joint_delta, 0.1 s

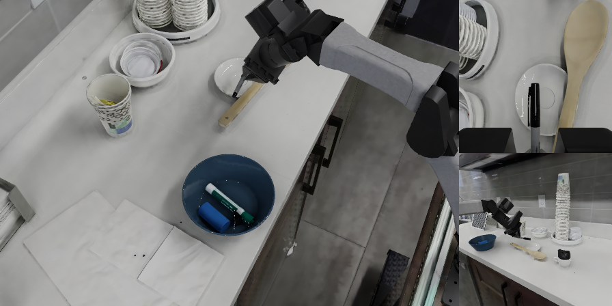R joints -11 129 128 -51 17 76, 565 -115 99, 52 -40 -76, -84 -8 -53, 7. Camera 254 554 895, 26 -49 -83, -89 -47 0

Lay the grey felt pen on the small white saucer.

R496500499514497505493
